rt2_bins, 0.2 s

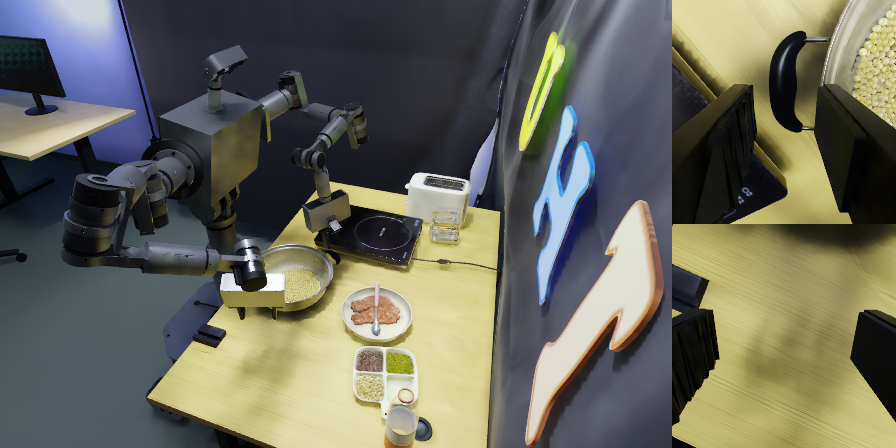R 267 -383 157, -18 27 -95, 92 40 -6, 72. L 329 -5 136, 11 5 -99, -61 -78 -11, 31. Camera 705 -1009 939, -28 78 -56, 94 34 0

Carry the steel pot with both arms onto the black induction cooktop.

0 98 159 115 145 142 171 0 128 128 128 128 128 128 150
